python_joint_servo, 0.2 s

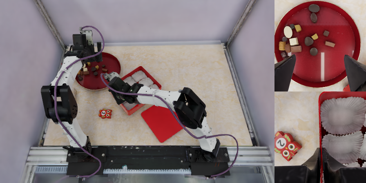R joints 60 123 96 -22 12 19, 290 158 85, 48 47 -74, 62 -78 -10, 3. L joints -1 105 90 -25 1 0, 507 300 179, 75 -2 -66, -2 -100 1, 88. Camera -158 16 959, 49 3 -87, 1 -100 -3
right.servo_j([1.054, 2.145, 1.684, -0.383, 0.205, 0.331])
right.gripper.move(0.003)
left.servo_j([-0.019, 1.830, 1.568, -0.443, 0.010, -0.002])
left.gripper.move(0.088)

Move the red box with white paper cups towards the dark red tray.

right.servo_j([1.049, 2.188, 1.677, -0.354, 0.197, 0.331])
right.gripper.move(0.000)
left.gripper.move(0.089)
